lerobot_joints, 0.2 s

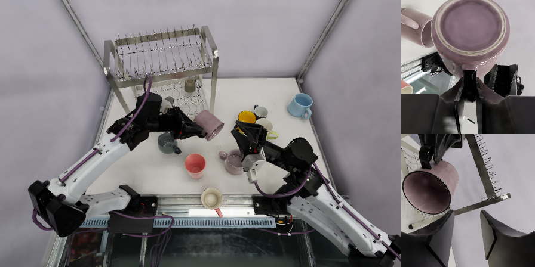R joints 38 29 29 7 -25 -64, 189 -102 324, 45 89 12, 30 -27 92, 37. L joints -34 67 61 -27 31 -78, 212 24 285, 32 -82 -47, 27 -39 88, 13. Camera -125 2 848, 50 2 -87, 0 -100 -2
{"right_j1.pos": 38.3, "right_j2.pos": 29.2, "right_j3.pos": 28.9, "right_j4.pos": 6.6, "right_j5.pos": -25.1, "right_j6.pos": -64.3, "right_grip.pos": 41, "left_j1.pos": -33.8, "left_j2.pos": 67.2, "left_j3.pos": 61.2, "left_j4.pos": -27.3, "left_j5.pos": 30.7, "left_j6.pos": -78.4, "left_grip.pos": 14}

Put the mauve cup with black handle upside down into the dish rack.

{"right_j1.pos": 33.9, "right_j2.pos": 39.8, "right_j3.pos": 38.0, "right_j4.pos": -9.3, "right_j5.pos": -20.3, "right_j6.pos": -45.2, "right_grip.pos": 42, "left_j1.pos": -33.8, "left_j2.pos": 56.8, "left_j3.pos": 50.4, "left_j4.pos": -19.3, "left_j5.pos": 16.1, "left_j6.pos": -57.5, "left_grip.pos": 0}
